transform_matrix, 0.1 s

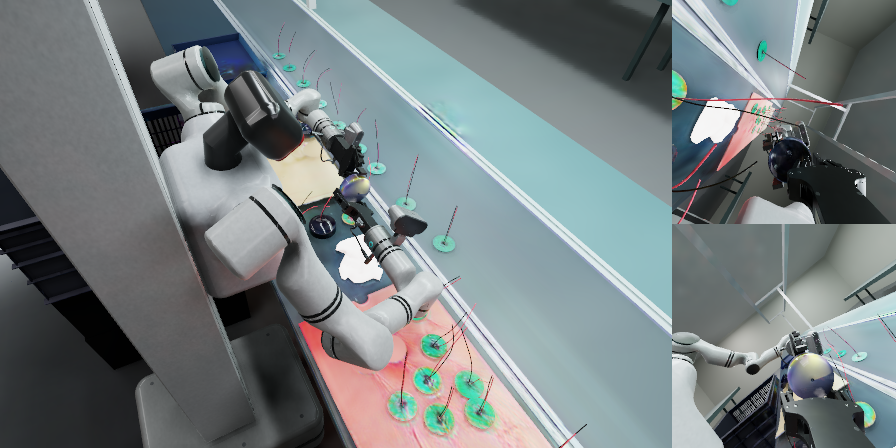R 272 58 161, -1 100 -2, 78 -1 -63, 61. L 306 66 218, 0 -100 1, 42 1 91, 14. Camera -69 -610 869, 29 62 -73, 91 -42 0
right matrix: 0.627 0.779 -0.007 0.272 0.019 -0.007 1.000 0.058 0.779 -0.627 -0.019 0.161; gripper: 0.061
left matrix: 0.909 0.416 0.003 0.306 0.001 0.006 -1.000 0.066 -0.416 0.909 0.005 0.218; gripper: 0.014

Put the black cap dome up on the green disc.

right matrix: 0.626 0.779 -0.011 0.272 0.027 -0.007 1.000 0.054 0.779 -0.626 -0.025 0.161; gripper: 0.050
left matrix: 0.910 0.416 0.004 0.306 0.002 0.005 -1.000 0.076 -0.416 0.910 0.003 0.218; gripper: 0.026
